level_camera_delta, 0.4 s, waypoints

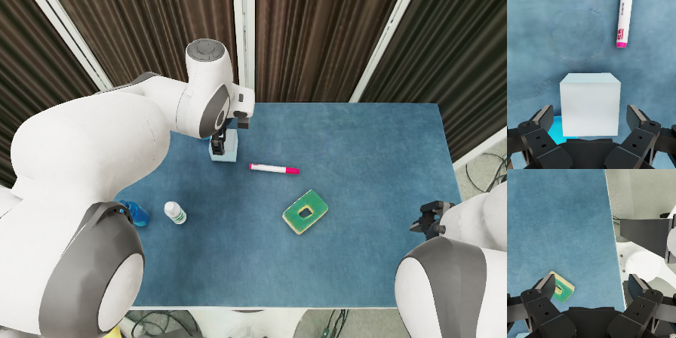R 268 578 76, -2 100 0, -19 -1 -98, 85. L -97 797 420, -1 100 -2, -7 -2 -100, 85. Camera 877, -1 93 38, 100 2 0

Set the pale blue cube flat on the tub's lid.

L501536505503500499499
